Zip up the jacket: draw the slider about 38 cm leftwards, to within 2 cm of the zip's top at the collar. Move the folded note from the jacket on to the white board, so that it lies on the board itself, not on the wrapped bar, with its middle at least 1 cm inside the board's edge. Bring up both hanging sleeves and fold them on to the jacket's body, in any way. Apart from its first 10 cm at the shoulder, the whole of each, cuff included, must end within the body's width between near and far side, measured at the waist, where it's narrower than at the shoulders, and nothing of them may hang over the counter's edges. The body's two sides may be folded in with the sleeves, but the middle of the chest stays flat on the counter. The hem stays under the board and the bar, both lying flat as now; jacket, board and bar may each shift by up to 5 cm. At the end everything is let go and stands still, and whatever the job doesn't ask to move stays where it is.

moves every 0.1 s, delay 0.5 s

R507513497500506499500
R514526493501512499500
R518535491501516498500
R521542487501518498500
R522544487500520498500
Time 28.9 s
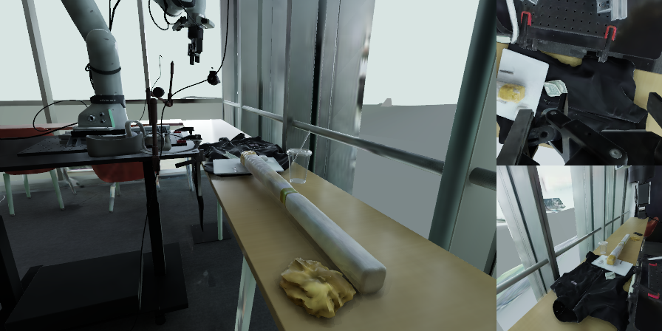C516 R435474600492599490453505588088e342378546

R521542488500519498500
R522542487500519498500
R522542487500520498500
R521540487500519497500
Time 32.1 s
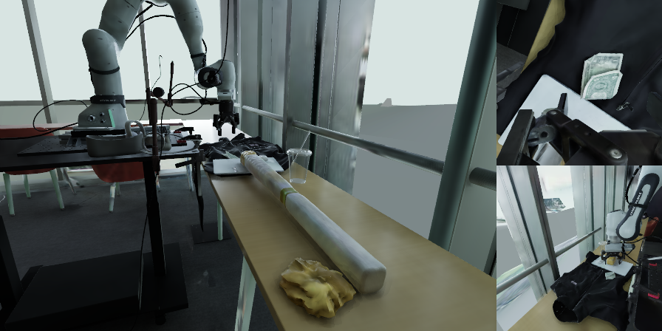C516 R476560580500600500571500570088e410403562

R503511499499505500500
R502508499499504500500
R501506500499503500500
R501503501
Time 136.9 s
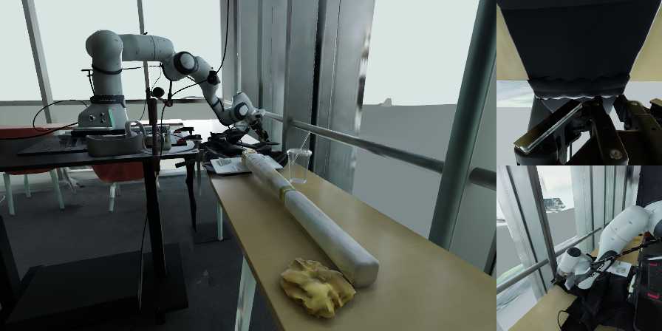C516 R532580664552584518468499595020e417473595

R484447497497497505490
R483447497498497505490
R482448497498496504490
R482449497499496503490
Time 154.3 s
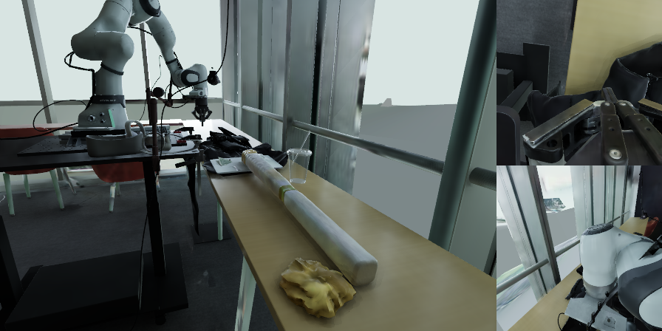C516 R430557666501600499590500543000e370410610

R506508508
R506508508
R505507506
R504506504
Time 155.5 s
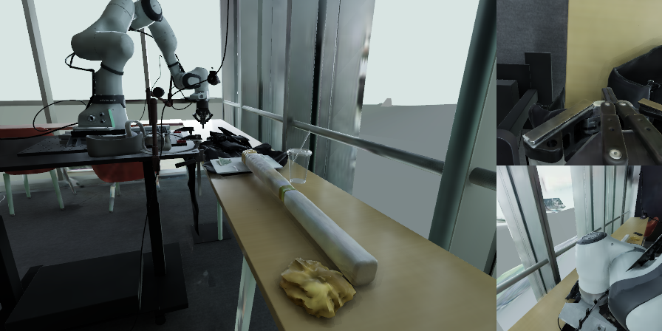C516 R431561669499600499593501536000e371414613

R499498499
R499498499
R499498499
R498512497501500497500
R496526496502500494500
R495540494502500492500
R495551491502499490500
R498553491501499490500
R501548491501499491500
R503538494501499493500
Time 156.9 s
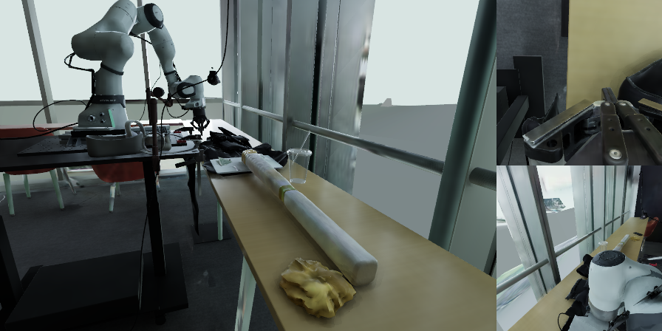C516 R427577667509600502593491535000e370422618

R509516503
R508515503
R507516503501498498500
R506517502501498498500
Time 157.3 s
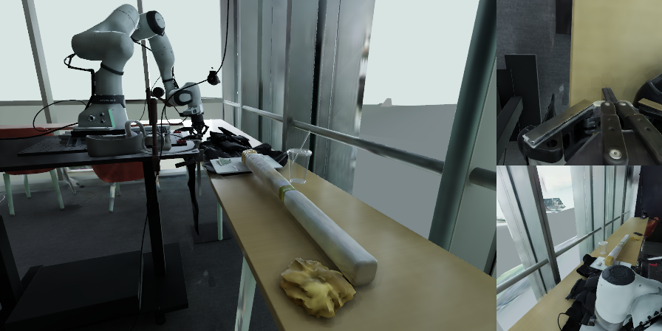C516 R427582666511599503593489535000e371427620

R506518501500497498500
R506516501500497498500
R507513501500497498500
R506510502
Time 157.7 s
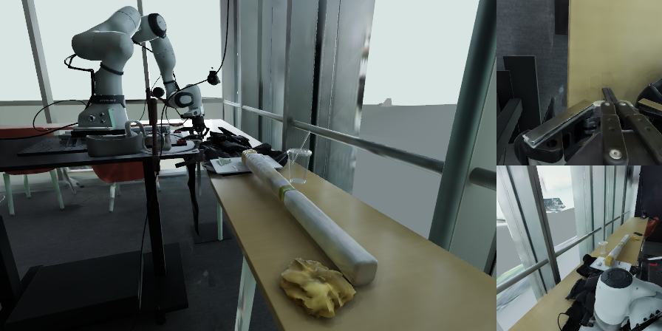C516 R428585666511599503593488534000e372429621

R506508502
R506507501
R505507501
R505506500
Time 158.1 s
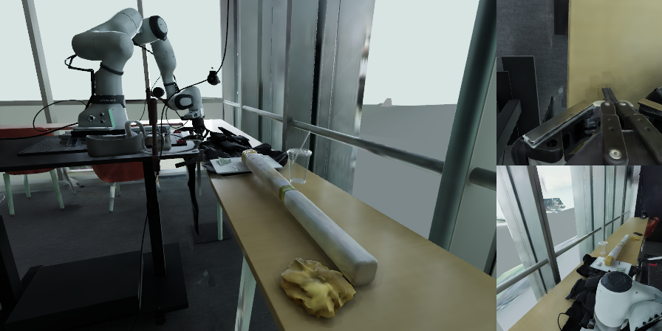C516 R428588666512599503593488534000e372431621

R503505500
R503503500
R502501500
hold
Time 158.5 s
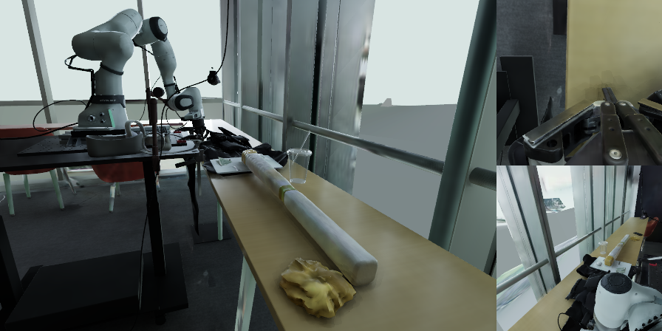C516 R429588667512599503593487535000e373432622

R508500501500501500500
R516500502500502500500
R522500503500503500500
R527500503500504501500
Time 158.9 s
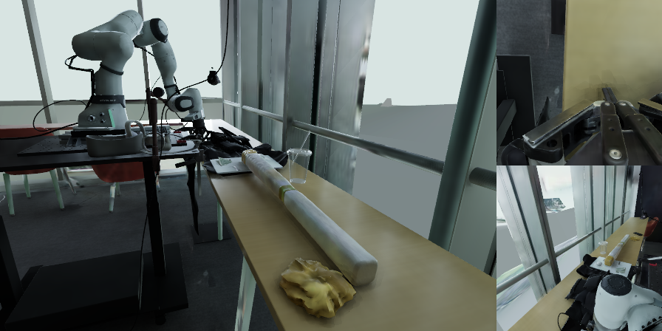C516 R429589667513599504592487536000e373434622

R529500503499504501500
R530499502499504501500
R530499502499504501500
R529499501499504500500
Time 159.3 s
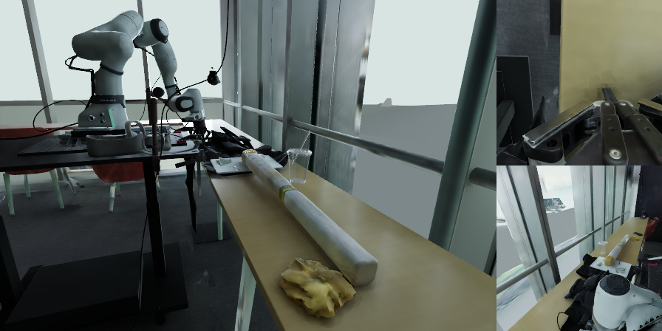C516 R431590668513599504592486535000e374435622

R529499500498504500500
R528499500498505500500
R528500499498505501500
R527500499498505501500
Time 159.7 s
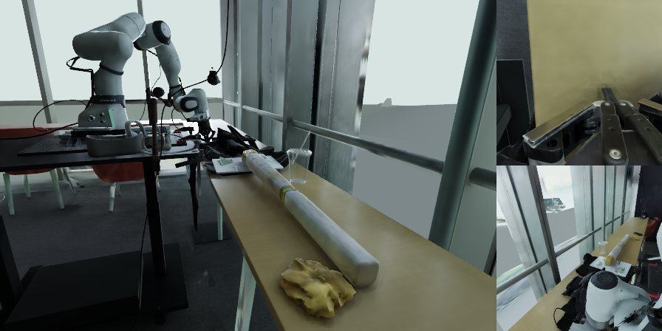C516 R440590670513599505594486532000e378438622

R527500498498506501500
R530499498499506500500
R532498497499506499500
R534498497498506499500
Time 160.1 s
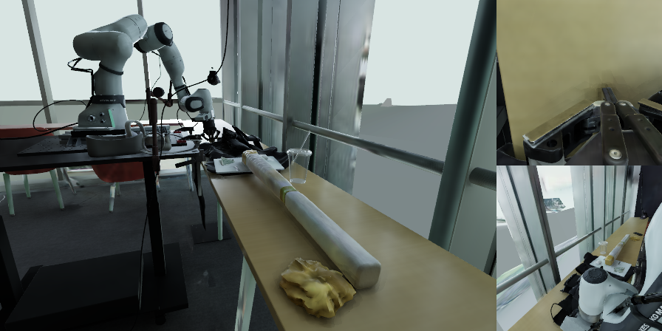C516 R446590672513599506594486530000e380440622

R532499496498506499500
R531499496498506499500
R528500495498505499500
R525500495497505500500
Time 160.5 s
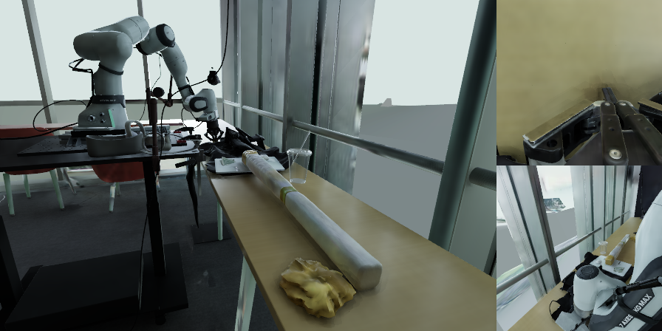C516 R451590673512599506595487527000e383442621

R523499495497504499500
R519498495497504499500
R518498496498504499500
R517498496498504499500
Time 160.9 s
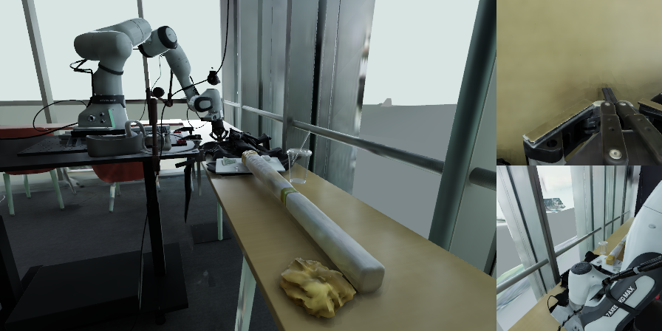C516 R458590673512599506596487524000e386445620

R517498496498504499500
R518498496497504499500
R517498495497503499500
R514498495497503499500
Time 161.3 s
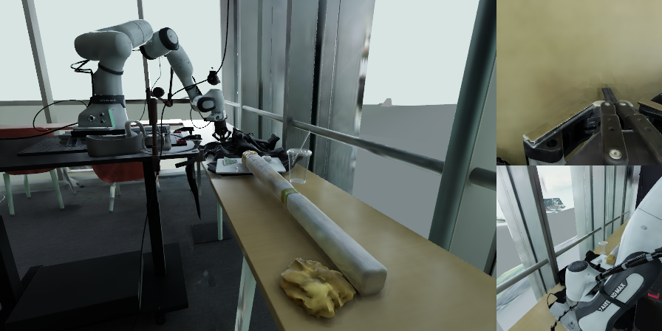C516 R462590673512599506597487522000e387447620

R512498495497502499500
R511498495497502499500
R510498494497502499500
R510498494497502499500
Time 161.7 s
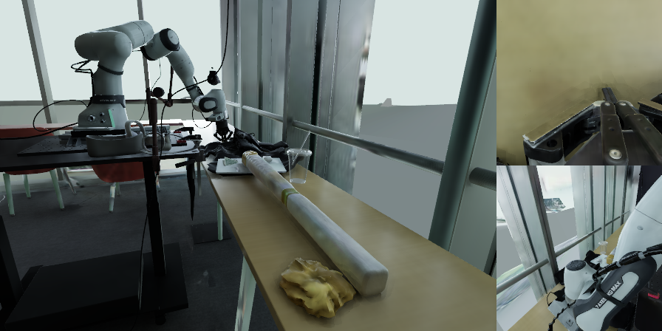C516 R465590674512599506597487521000e388448620

R509498494497502498500
R507498494498502499500
R503499496
R499500497
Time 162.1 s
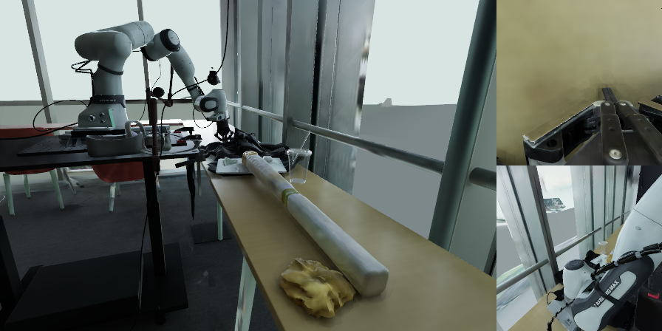C516 R465590674511599506597488521000e389449620

R497500497
R496500497
R497500498
R497500498
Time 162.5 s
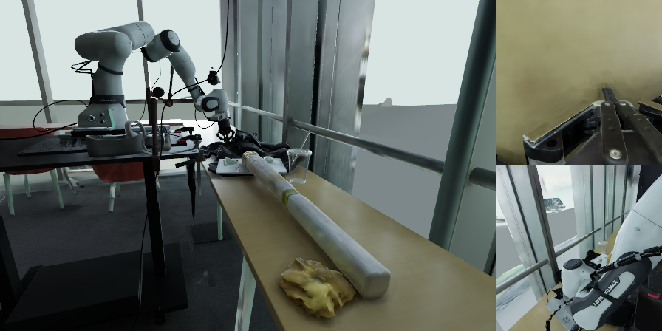C516 R468590673513599504597486519000e389449620

R497500498
R497500498
R497500499
R497500499
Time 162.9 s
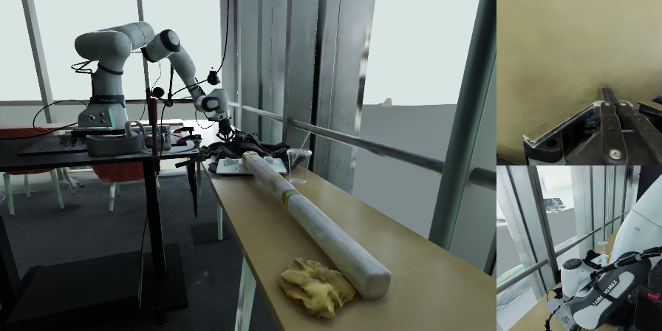C516 R468590673513599504597487519000e389449619

R497500499
R498500499
R498499499
R498499499
R498499500
R498499500
R491490499
R483481499
R477470497500497501514
R473461499500494501500
R472450498500487503512
R471443494499480506500
R471441488498476508512
